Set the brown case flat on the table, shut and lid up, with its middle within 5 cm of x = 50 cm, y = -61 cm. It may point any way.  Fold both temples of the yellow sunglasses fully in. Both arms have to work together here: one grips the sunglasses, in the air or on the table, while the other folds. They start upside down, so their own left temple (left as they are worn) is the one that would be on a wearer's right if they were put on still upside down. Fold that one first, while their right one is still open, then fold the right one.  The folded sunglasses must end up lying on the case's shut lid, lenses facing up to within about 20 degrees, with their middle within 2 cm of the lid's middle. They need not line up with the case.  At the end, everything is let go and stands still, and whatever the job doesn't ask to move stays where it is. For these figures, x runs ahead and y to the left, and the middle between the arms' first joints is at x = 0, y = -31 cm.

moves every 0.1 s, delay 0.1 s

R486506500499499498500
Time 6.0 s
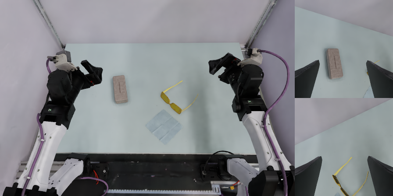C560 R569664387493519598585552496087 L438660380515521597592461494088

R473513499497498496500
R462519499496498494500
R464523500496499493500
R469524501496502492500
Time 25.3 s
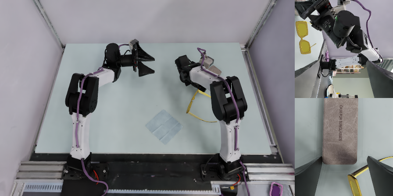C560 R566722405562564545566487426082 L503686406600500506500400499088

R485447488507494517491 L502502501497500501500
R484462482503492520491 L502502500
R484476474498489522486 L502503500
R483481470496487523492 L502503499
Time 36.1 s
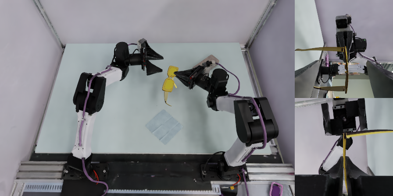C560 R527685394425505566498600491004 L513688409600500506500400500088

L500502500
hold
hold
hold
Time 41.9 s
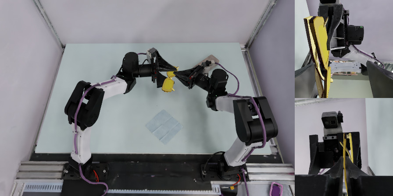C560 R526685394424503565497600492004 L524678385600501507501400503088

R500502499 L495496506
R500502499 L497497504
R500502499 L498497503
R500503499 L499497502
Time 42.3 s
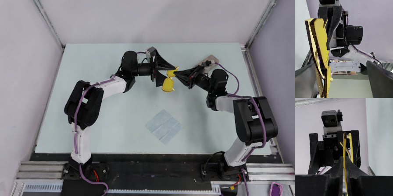C560 R526685394424503565497600491004 L523678386600501506501400503088

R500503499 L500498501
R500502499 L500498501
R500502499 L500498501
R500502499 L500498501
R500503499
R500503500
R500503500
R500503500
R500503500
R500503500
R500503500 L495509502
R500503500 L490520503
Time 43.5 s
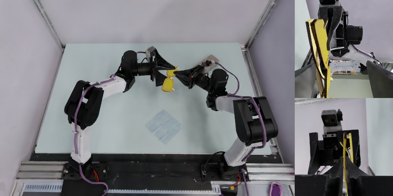C560 R526685394424503565497600492004 L523677386600501506501400502088

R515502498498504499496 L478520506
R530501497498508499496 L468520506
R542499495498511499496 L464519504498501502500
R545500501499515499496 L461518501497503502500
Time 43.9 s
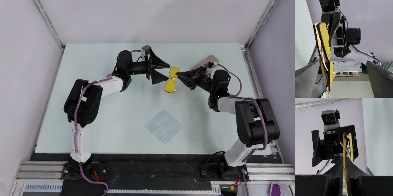C560 R533687393429507570499599489004 L515679392599498510499400498088

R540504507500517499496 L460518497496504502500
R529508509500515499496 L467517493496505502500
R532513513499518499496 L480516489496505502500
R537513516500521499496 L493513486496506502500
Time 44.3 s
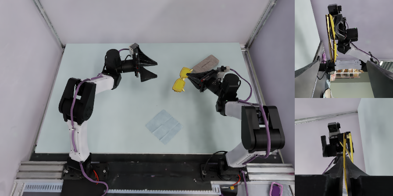C560 R543690394439510579500599487004 L503681396599498511499400498088

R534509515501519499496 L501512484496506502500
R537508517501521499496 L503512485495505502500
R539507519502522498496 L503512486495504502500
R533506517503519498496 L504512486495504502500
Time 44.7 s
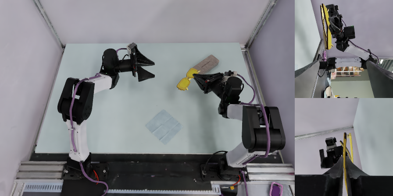C560 R553694397454515588500599483004 L502681395600498509499400498088

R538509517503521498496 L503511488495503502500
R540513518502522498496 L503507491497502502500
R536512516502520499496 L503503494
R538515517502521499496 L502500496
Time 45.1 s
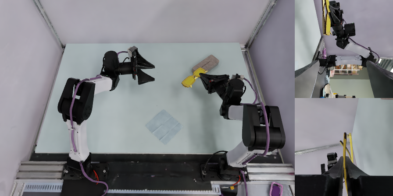C560 R563699401472518594500598481004 L503684393600500507500400502088

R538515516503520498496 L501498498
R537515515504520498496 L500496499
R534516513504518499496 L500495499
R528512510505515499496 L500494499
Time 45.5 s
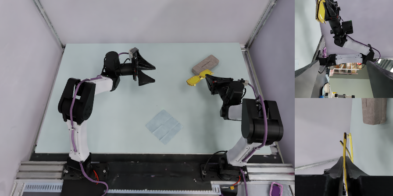C560 R571706404486521597499598478004 L503685393600501507501400503088

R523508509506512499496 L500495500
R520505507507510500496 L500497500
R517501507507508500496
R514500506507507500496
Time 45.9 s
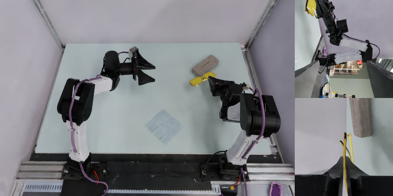C560 R576713405495523597499597477004 L503684392600501507501400502088

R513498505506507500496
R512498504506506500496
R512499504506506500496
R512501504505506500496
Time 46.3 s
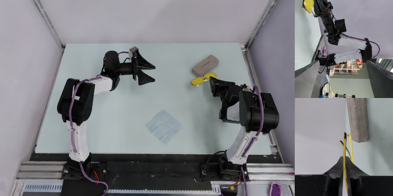C560 R578714406499522598499598478004 L503684392600501507501400502088

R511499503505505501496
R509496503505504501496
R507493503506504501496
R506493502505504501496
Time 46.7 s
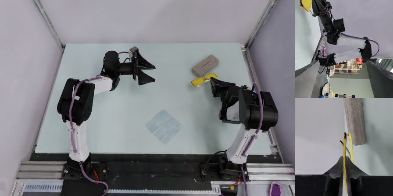C560 R579716406500522598499598478004 L503684392600501507501400502088

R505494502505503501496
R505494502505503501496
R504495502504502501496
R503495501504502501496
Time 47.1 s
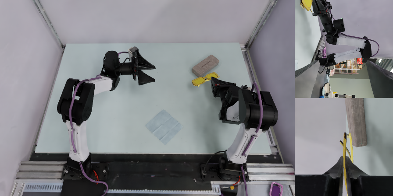C560 R580716407502520598500598480004 L503684392600501507501400502088

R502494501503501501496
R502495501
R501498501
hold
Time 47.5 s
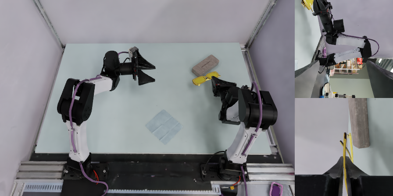C560 R581714407503517598499599483004 L503684392600501507501400502088

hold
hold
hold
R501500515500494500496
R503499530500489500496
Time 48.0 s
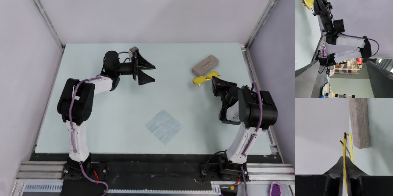C560 R581714407504517598499599483004 L503684392600501507501400502088

R503498531500489500496
R499497532499486500496
R493500527497484500496
R493503529497483499496
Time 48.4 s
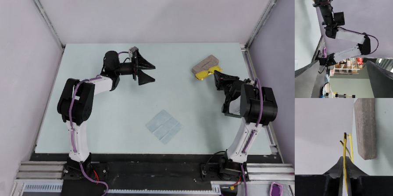C560 R584712416497515599498599485004 L503683392600501507501400501088

R494505520497486499496
R494506514497488498496
R493505512497489498496
R494502515498489498496
